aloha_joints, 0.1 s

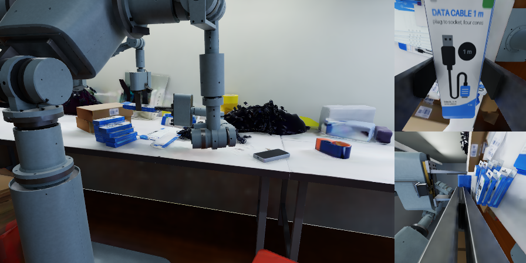R joints -42 88 -108 84 -84 73 -7, 419 -42 185, 0 100 4, 2 4 -100, 0. L joints -23 95 -17 -87 -65 108 4, 418 45 185, 1 3 -100, -100 -1 -1, 62. Camera -647 -542 382, 93 26 -26, 27 -96 0
[-0.405, 1.664, -0.295, -1.524, -1.131, 1.886, 0.070, 0.70, -0.737, 1.529, -1.885, 1.468, -1.458, 1.269, -0.114, 0.00]

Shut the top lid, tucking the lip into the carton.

[-0.395, 1.649, -0.309, -1.538, -1.132, 1.870, 0.073, 0.55, -0.733, 1.523, -1.884, 1.464, -1.453, 1.277, -0.116, 0.00]
